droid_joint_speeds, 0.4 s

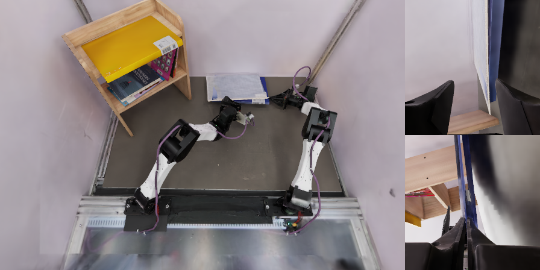R joints -18 152 112 3 -71 64, 572 -311 46, 53 82 -20, -27 -6 -96, 2. L joints -45 135 87 32 -23 78, 511 -61 87, 90 -34 -27, -28 1 -96, 50. Camera -153 45 938, 48 2 -88, 1 -100 -2

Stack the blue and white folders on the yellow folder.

[0.00, 0.00, -0.01, 0.00, 0.00, 0.00, 1.00, 0.00, -0.01, 0.00, -0.01, 0.00, 0.00, 0.43]
